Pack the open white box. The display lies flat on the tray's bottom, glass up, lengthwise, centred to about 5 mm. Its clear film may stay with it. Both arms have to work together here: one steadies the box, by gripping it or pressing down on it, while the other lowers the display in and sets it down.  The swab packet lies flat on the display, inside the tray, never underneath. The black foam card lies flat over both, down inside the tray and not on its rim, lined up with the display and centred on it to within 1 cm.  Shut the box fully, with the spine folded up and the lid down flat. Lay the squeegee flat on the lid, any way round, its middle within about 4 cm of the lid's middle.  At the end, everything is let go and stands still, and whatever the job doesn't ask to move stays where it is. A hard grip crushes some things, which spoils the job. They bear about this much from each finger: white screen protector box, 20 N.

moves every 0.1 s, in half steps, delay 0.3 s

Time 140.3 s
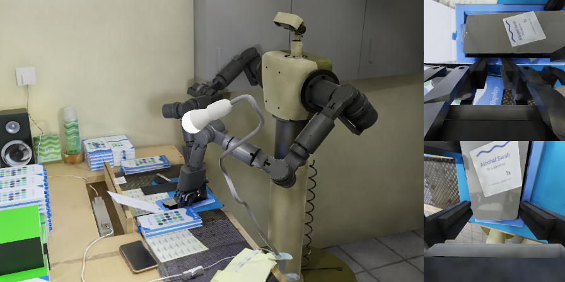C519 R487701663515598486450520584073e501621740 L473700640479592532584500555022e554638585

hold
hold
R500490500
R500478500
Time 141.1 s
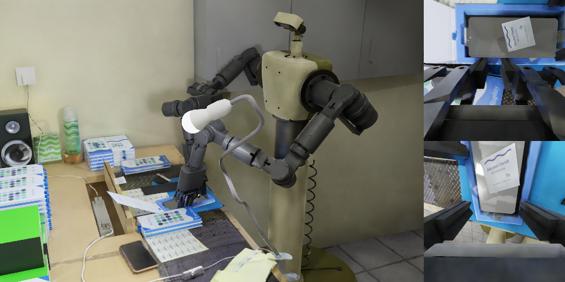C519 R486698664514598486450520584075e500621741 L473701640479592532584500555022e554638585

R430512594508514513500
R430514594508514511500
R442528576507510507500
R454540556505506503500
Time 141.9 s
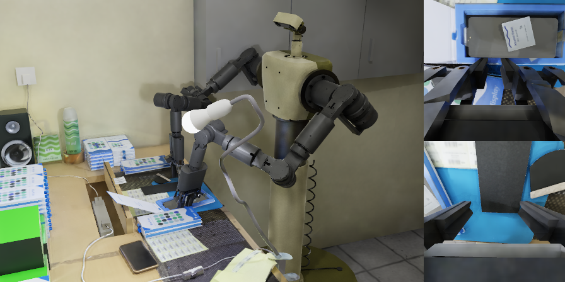C519 R463701693501600494463506593075e489633760 L473701640479592532584500555022e554638585

hold
hold
R500508500
R502514502
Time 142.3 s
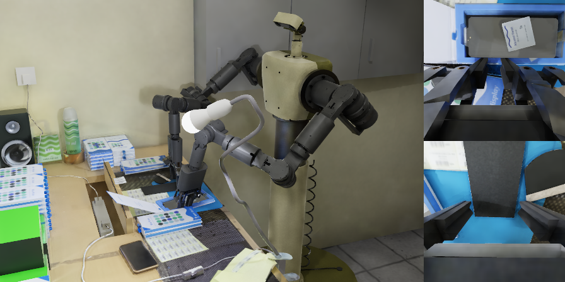C519 R461704695501600494463506593075e489635762 L473701640479592532584500555022e554638585

R502514502
R500514500
R500510500
R500508500
R500504500
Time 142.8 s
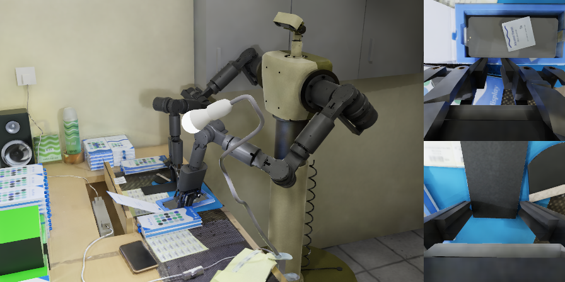C519 R462706695501600493463507593075e489636762 L473701640479592532584500555022e554638585

hold
hold
hold
R499502496
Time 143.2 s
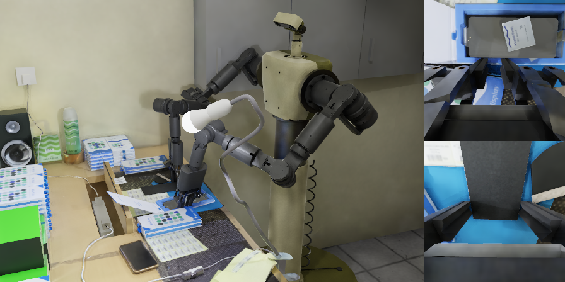C519 R462707694501600493463507593077e490636762 L473701640479592532584500555022e554638585

R501502494
R501504496505498503500
R500504498507498505500
R498504498507500505500
R500504498509500503500
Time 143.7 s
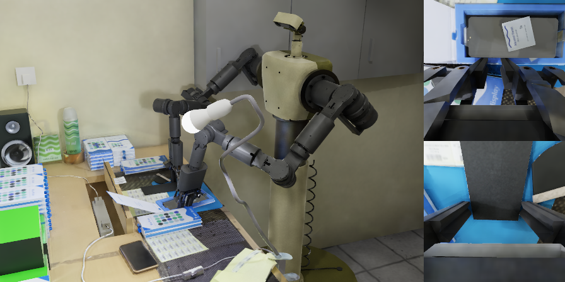C519 R462707694501600494463506593079e490636761 L473701640479592532584500555022e554638585

hold
hold
R500502498498502500492
R500502500498502500492
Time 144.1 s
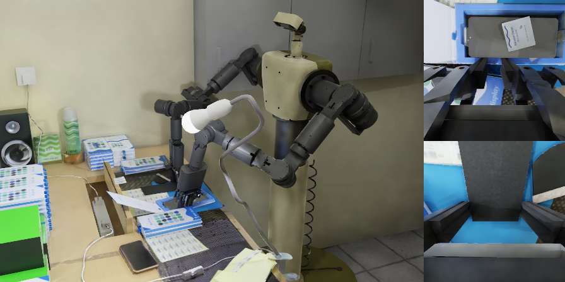C519 R462708694499600500462500593079e491633758 L473701640479592532584500555022e554638585

R500502500500502500493
R507510505
hold
hold
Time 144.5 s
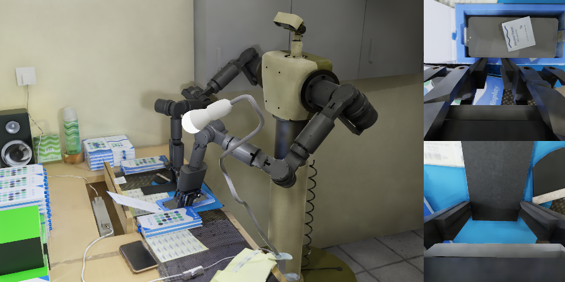C519 R462707694498600499462500592075e491633758 L473701640479592532584500555022e554638585

R502500502500500500506
hold
hold
hold
hold
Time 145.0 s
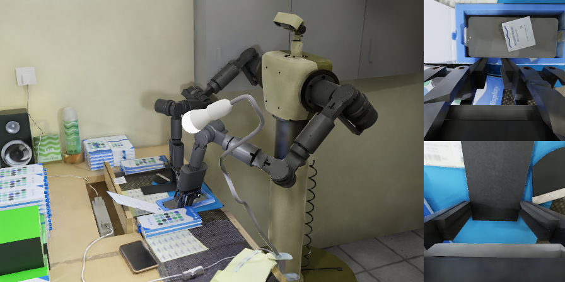C519 R461707694498600499462500593075e491633758 L473701640479592532584500555022e554638585

R500492500
R500482500
R502462498
R503446495
R525458468495494497500
R547476440492488491500
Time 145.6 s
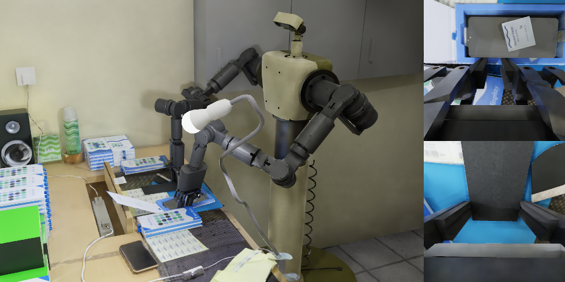C519 R462706694498600500462499593075e491633757 L473701640479592532584500555022e554638585

R559488426490486489500
R560494423490488489500
R561496425490488489500
R561496425490486491500
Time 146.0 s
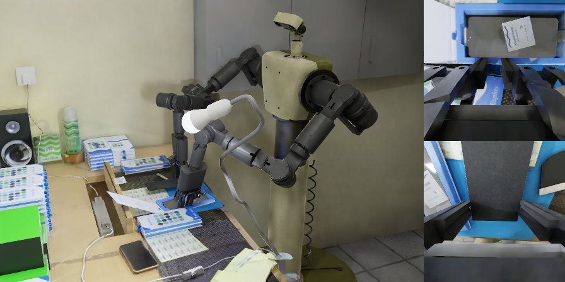C519 R469699687502600497458504590075e492628752 L473701640479592532584500555022e554638585

R554498434491488493500
R545498442491490493500
R530498461495494495500
R518498477497496496500
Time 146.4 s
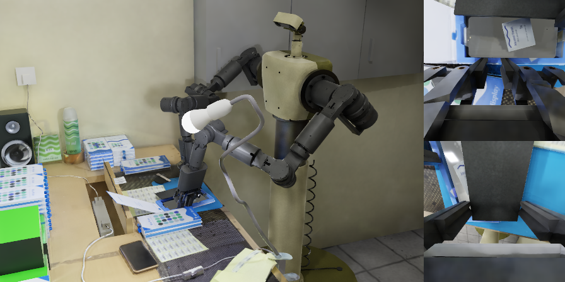C519 R481698671510599491450513585075e498624744 L473701640479592532584500555022e554638585

R508498489
R503500495
hold
hold
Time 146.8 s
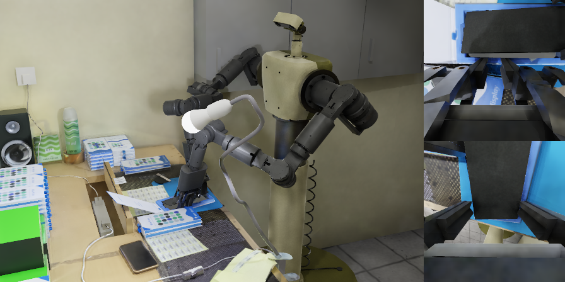C519 R487698664514598488447518583072e501620740 L473701640479592532584500555022e554638585

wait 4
R498494500500500500488
R496488501500500500488
R489486498496498503475
R483488495493496507485
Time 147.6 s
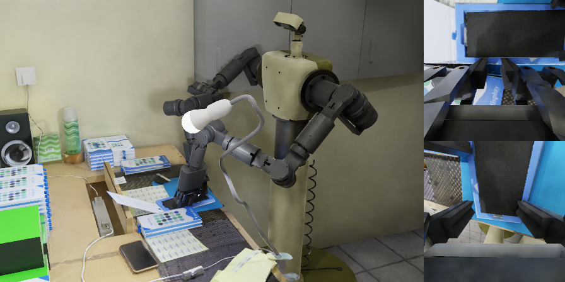C519 R487698663514598487447518583069e501619739 L473701640479592532584500555022e554638585

R474494490489494510475
R471500486488492512486
R469502485486492514476
R469502485486490514487e479524532
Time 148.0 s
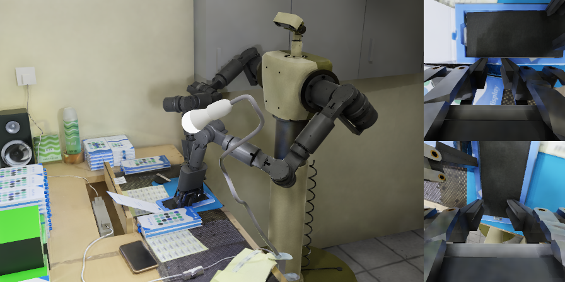C519 R484695662511598484444520581037e500621741 L473701640479592532584500555022e554638585

R478510489489492510488e480514528
R485518494493496505500
R491512497
R498504500
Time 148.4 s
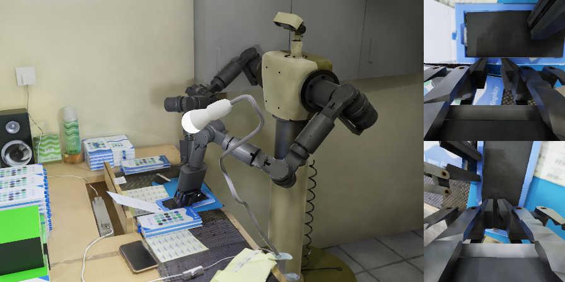C519 R478696659503597475437521575007e498626746 L473701640479592532584500555022e554638585

hold
hold
R500502500
R498504502
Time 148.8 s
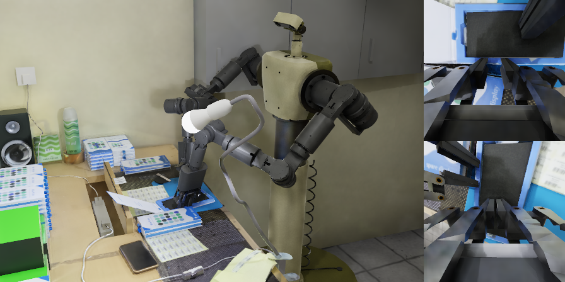C519 R476697658501596472436522573004e496628748 L473701640479592532584500555022e554638585

R498504502
R498504502
R500504500
R500504500
R500504500e490492504 L500498500
R500506500e491490506
R498504500
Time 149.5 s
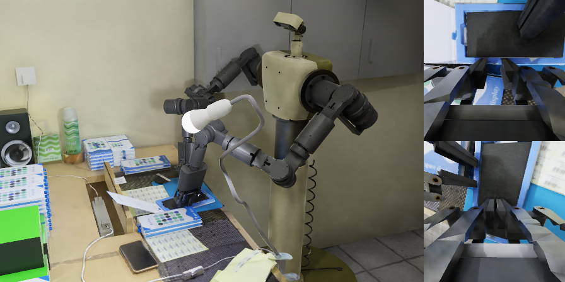C519 R476698658501596472436522573004e496628748 L473701640479592532584500555022e554638585

R500504500
R500506500
R500506500
R498504500
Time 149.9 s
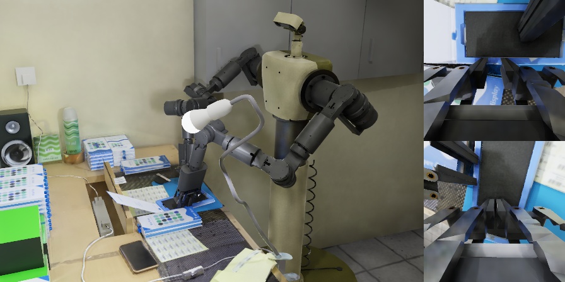C519 R477699658502596472435522573004e495628749 L473701640479592532584500555022e554638585

R500504500
R500500500
R500500500
hold
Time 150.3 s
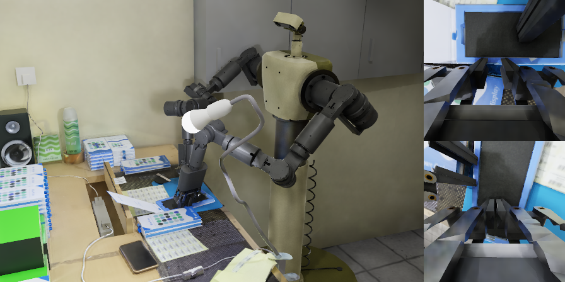C519 R477699658502596472435522573004e495627749 L473700640479592532584500555022e554638585

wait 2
R500500498
R499500496
hold
R497500496
R497500496
hold
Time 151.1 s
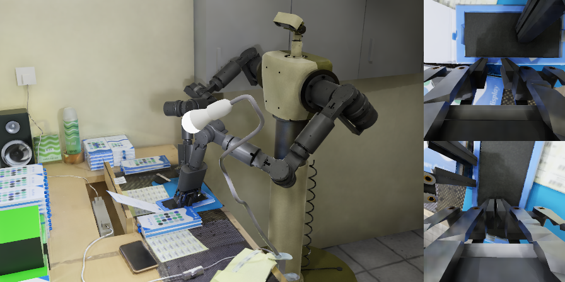C519 R476699658502596472436522573004e495627749 L473700640479592532584500555022e554638585

R498500498
R497500496e492488501 L500502500
R497500496e492486499
hold
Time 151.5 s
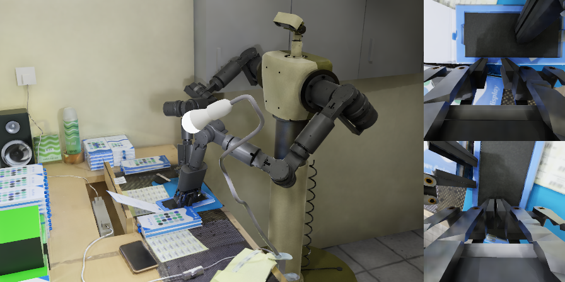C519 R476699657502596472436522573004e495626748 L473700640479592532584500555022e554638585

hold
hold
hold
hold
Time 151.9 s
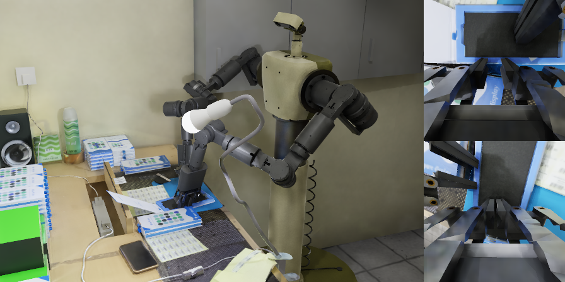C519 R476699657502596472435522573004e495625748 L473701640479592532584500555022e554638585

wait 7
R500500502
R503500504
R503500506
R503502504
hold
hold
hold
hold
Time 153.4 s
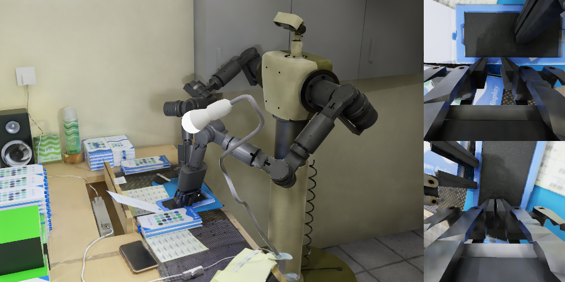C519 R476699657501596471435522573004e494626749 L473701640479592532584500555022e554638585

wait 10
R500502500 L500484500
L500470500
L480454479512494510500
L461444460522486521500
L434460430537474539490
L414478411551468550490
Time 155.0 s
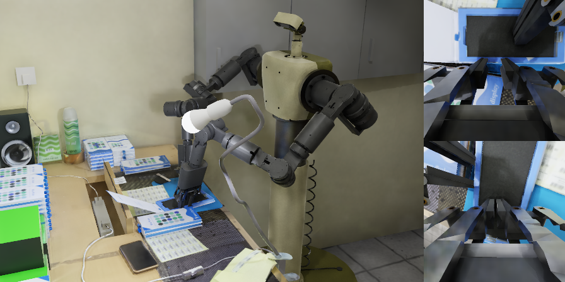C519 R476699657501596471435523573004e494626749 L473697639477592533583501555022e555639583

L414490395555464550493
L413486399555464552500
L418504422548470543500
L424520446540474532500
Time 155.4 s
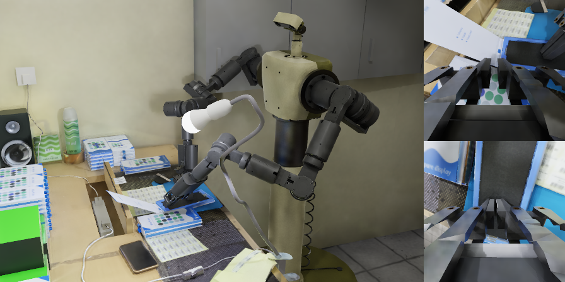C519 R476699657501596471435523573004e494626749 L457688623445567550571506571011e571649574

L448524482523486517489e476516553
L471522507511494504489
L487508510504500501495
L497502505
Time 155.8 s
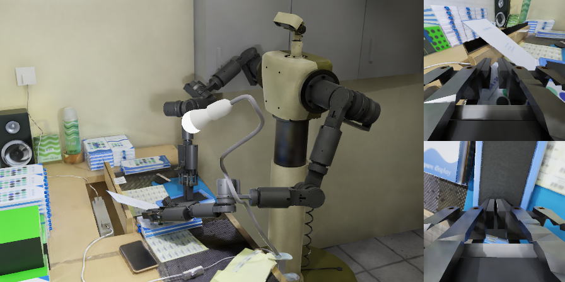C519 R476699657501596471435523573004e494626749 L441691609420532551554501584008e579658580

L498496500
hold
hold
R500502500
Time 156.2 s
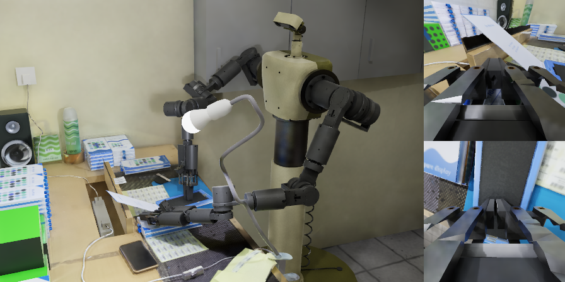C519 R476699657501596471435523573004e494626749 L439693610419529552554499584000e576658585

hold
L489502510
L481504519501504504500
L472502529501508506500
L465496536505508505500
L483476531500510500500
L504458524495510493500
